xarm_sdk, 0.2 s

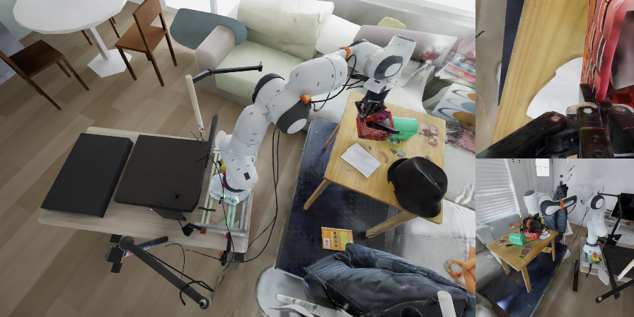R 536 281 688, 3 -24 -97, 100 2 2, 3. Camera 68 -441 1499, -7 47 -88, 99 15 0
arm.set_servo_cartesian([535.9, 280.6, 688.0, 178.6, 14.1, 90.7])
arm.set_gripper_position(33)

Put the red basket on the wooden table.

arm.set_servo_cartesian([542.2, 313.3, 695.2, 177.4, 14.3, 86.1])
arm.set_gripper_position(4)
